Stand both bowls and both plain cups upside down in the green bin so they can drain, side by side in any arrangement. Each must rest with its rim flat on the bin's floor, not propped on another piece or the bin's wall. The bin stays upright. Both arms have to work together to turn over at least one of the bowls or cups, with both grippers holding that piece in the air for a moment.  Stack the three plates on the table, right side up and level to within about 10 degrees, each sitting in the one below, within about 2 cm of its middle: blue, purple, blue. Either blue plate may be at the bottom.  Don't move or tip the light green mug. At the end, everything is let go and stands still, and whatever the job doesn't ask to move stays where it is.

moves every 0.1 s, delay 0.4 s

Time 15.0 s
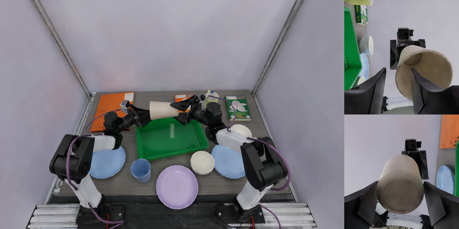C552 R497654384418500558500600499069 L472664385581494559494400499034

R514505501507492476490 L498516481497499517500
R512512500506492473490 L499521478496498519500
R510518499505491472490 L500524477496498520500
R505524498503491471490 L501529475494497521500
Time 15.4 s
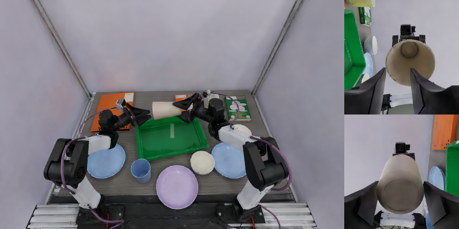C552 R500654387418506557509600503069 L470662383581498558501400496034

R501531497502491470490 L501533473493497522500
R497538497500492469490 L500534472493496523500
R493542496499493468490 L499534470493495523500
R488542493499493468490 L498534469493495523500
